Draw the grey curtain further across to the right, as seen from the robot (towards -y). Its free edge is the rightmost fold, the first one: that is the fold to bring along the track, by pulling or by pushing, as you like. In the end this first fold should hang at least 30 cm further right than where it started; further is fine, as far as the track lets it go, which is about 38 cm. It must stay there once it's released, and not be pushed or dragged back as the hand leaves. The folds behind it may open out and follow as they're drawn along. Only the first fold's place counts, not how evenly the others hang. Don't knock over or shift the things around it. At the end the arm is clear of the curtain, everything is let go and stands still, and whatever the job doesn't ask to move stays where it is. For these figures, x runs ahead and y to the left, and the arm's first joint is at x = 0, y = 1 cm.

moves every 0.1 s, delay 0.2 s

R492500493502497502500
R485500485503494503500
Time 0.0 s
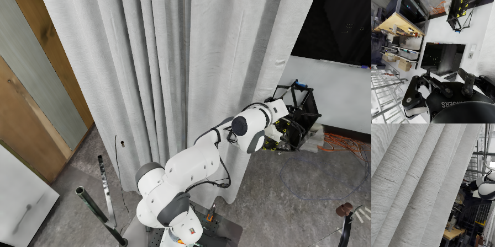C552 R616687423579526555439527575088e479682320

R472500478504490505500
R460500472505488506500
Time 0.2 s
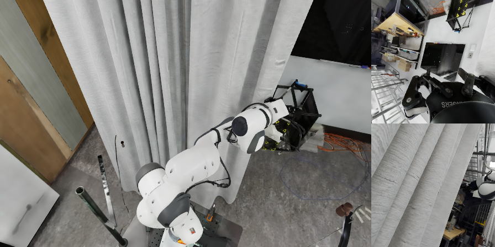C552 R615687422578526556438526574088e479682318

R461501476503490505500
R453503480503489506500
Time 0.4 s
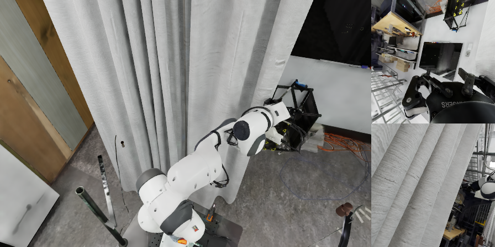C552 R613687420576525560435523572088e480683312

R448504484503488507500
R455505488503490506500
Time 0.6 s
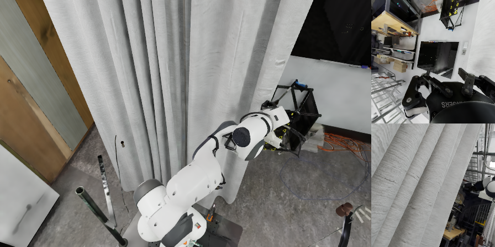C552 R609686417572525564431519570088e480685304

R453504494503489506500
R451505499504488506500
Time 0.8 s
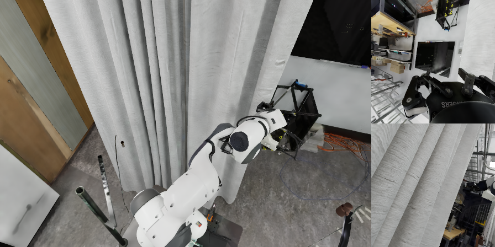C552 R602686416568526568427516567088e478687297

R459504501503489505500
R460504510503489505500
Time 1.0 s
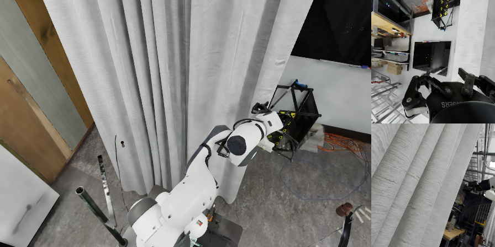C552 R596686415565526572424512564088e478690291

R462504518504488506500
R470503517503490505500
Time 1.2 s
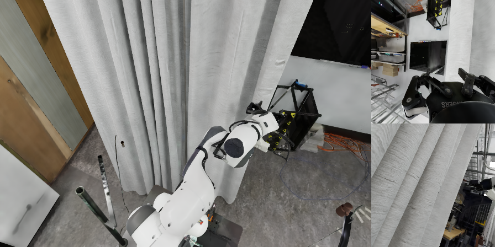C552 R590686417560526575421509560088e478692287

R481503524502490504500
R491502527502492504500
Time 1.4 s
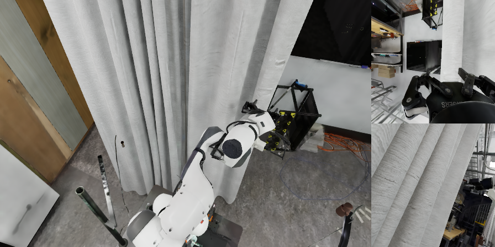C552 R585686420556526579418505557088e479693285

R497501529502493503500
R501498522501495502500
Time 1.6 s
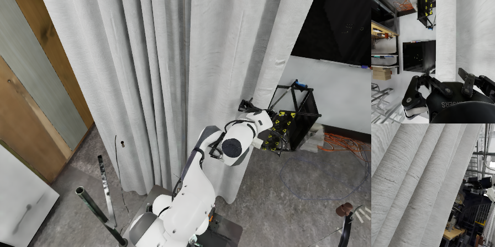C552 R582687423552526582415503553088e482693284

R508495521501497500500
R512493519
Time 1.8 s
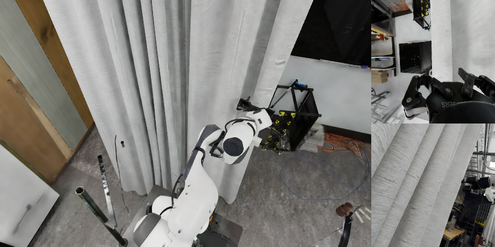C552 R580689427548527583413500550088e485692284

R513492518
R512493517
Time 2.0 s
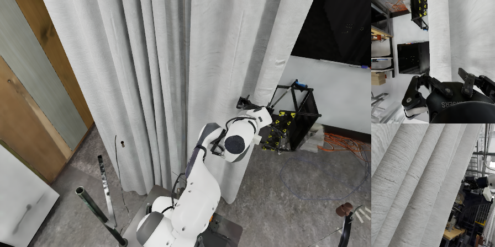C552 R581689429547527584413499549088e487692285

R511493515
R511493514
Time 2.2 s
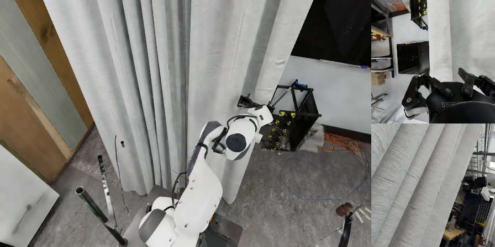C552 R582689431546527584413499549088e489690287

R511493513
R511493512
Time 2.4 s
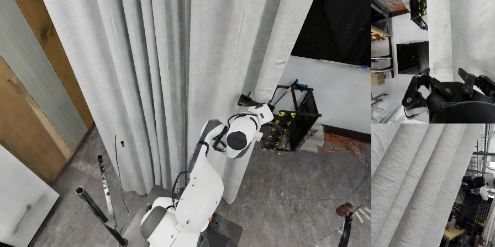C552 R583689433546527584413499549088e490690288

R511493511
R509493509
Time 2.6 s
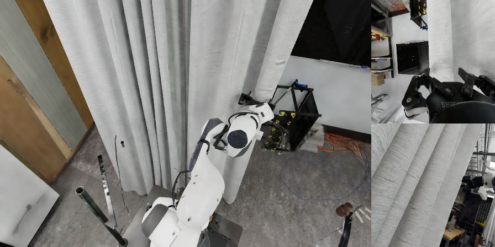C552 R583689434546527584413499549088e491689290

R507493507
R506493505
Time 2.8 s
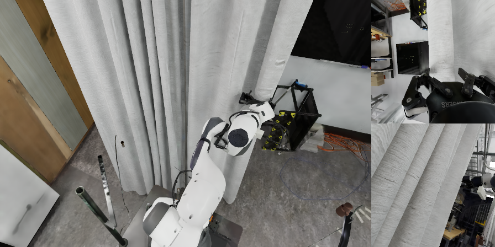C552 R584689436546527584413499549088e492688291

R505493503
R505493503
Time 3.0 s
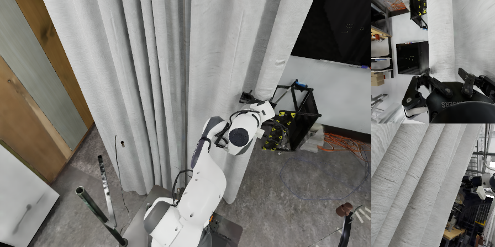C552 R585689436546527584413499549088e492688291

R504494502
R503497502
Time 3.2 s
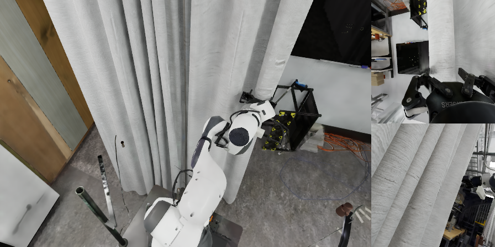C552 R585688436547527584413499548088e492688292

R501498501
R500500501
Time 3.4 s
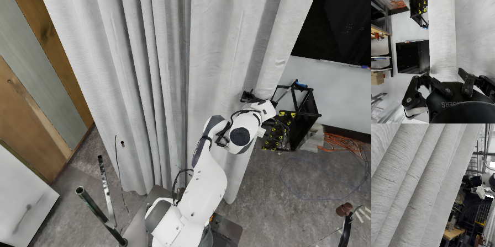C552 R586687437547526585412500548088e493688292

hold
hold
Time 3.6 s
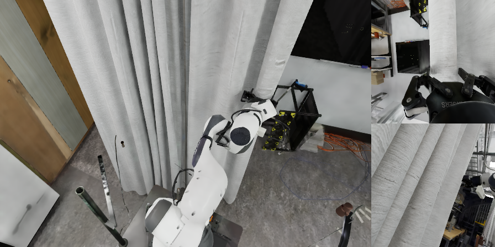C552 R586687437547526585412500548088e493688292

hold
R501500502500500500460
R503500505500500500460
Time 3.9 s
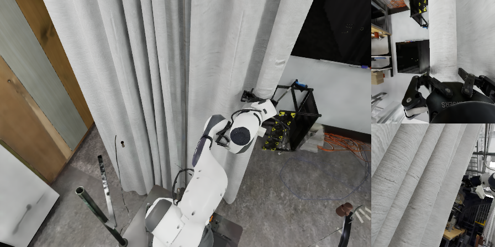C552 R586687437547526585412500548088e493687293

R505500506500500500460
R506500507500500500460
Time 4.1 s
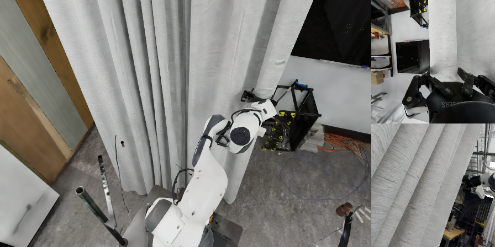C552 R586687437547526585412500548080e493687293

R507500505500500500460
R507500503500500500460
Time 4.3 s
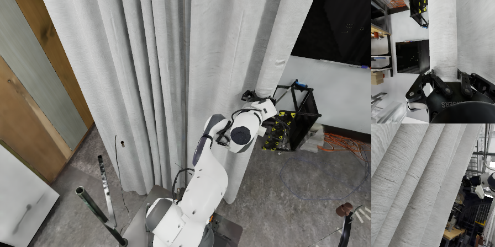C552 R586687438546526585412500548059e494687293

R514500499500500500460
R521499495500500500467
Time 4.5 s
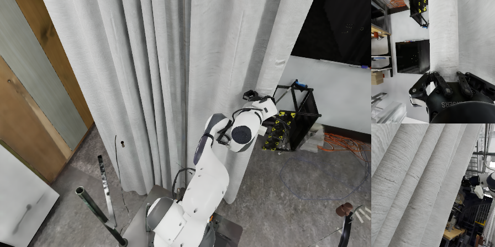C552 R587687439546526585412500548038e495687294

R534499489500501500470
R542499485500501500471
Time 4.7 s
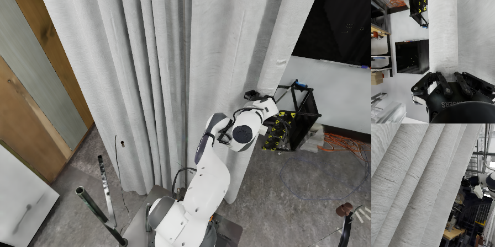C552 R589687439546526585412500548030e496687295

R539500485500500501471
R540500485
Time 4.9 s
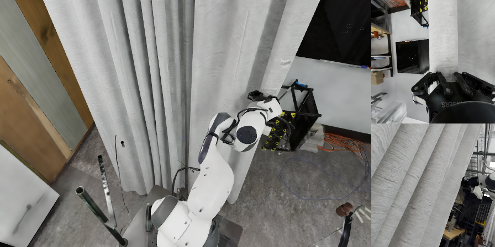C552 R593687438547526585412500548029e499687295

R541500486
R542500485
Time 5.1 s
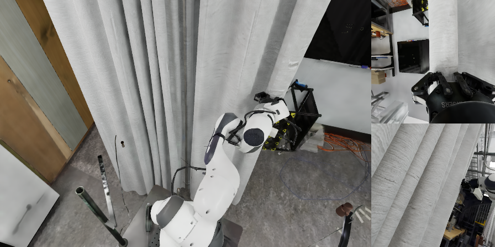C552 R600687436548525584413500549029e502687295

R544500484
R544500484
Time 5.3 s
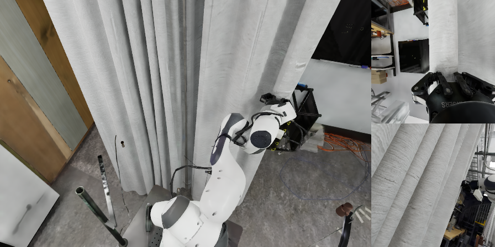C552 R606687434548524584413500549028e506688295

R544500484
R543500484
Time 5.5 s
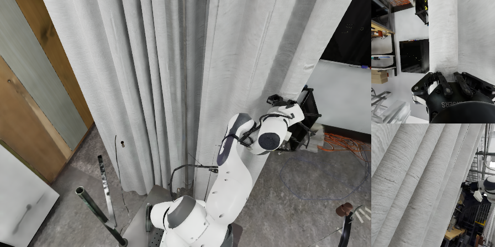C552 R613687432548524584413500550028e510689295

R543500484499498501490
R543500484499497502490
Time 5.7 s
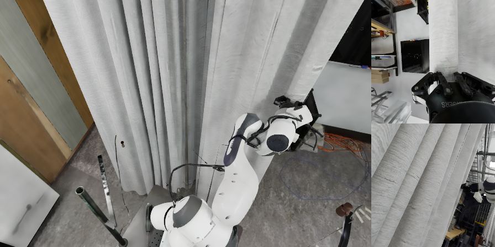C552 R621687430549525584414501550028e514690295

R543500484499497502490
R543500484500496502490
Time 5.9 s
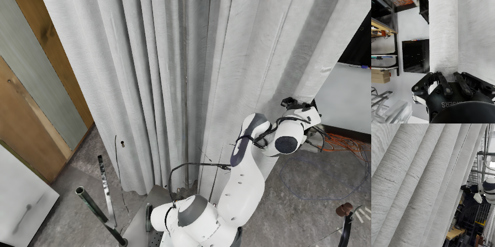C552 R628687428550525583414501551027e518690296

R543500484500496502490
R543500484500496502490
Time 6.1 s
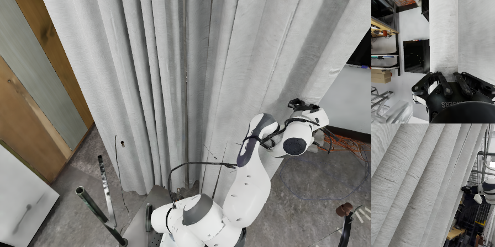C552 R635687426550525583414502551027e521691297

R544500484500496502490
R544500484501496503490
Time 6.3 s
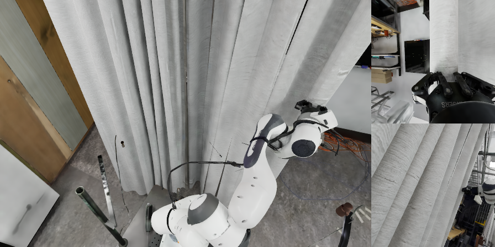C552 R641687424550525583414502551027e525693298

R543500485501496503490
R539500486501496503490
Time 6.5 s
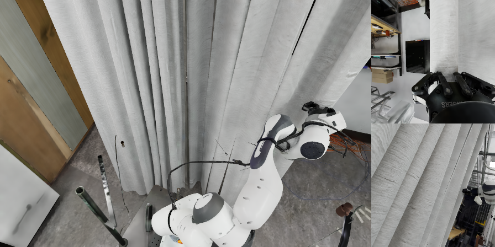C552 R648687421550526582414502552027e529694299

R534500488501496503490
R528500490501495503490
